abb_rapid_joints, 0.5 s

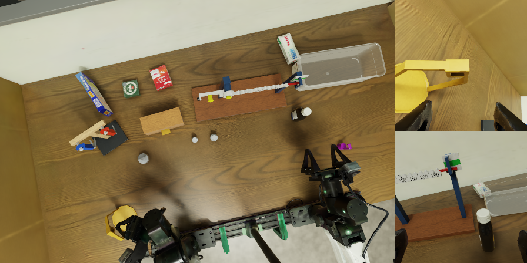R joints 5 1 2 -5 7 12, 244 -253 197, 100 -4 -8, -6 -97 -23, 95. L joints 13 39 26 -39 -54 -101, 137 427 178, 15 88 -46, 64 27 72, 48. Camera 330 135 935, 9 -1 -100, -22 -97 -1
T_ROB_R: MoveAbsJ [4.8,0.6,2.0,-5.3,6.5,12.2], vmax, fine, tool0;
T_ROB_R: g_MoveTo 94.8;
T_ROB_L: MoveAbsJ [13.1,38.9,25.8,-38.9,-54.1,-101.5], vmax, fine, tool0;
T_ROB_L: g_MoveTo 48.2;

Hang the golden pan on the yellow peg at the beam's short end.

T_ROB_L: MoveAbsJ [16.0,46.0,23.3,-29.4,-57.7,-100.5], vmax, fine, tool0;
T_ROB_L: g_MoveTo 47.9;
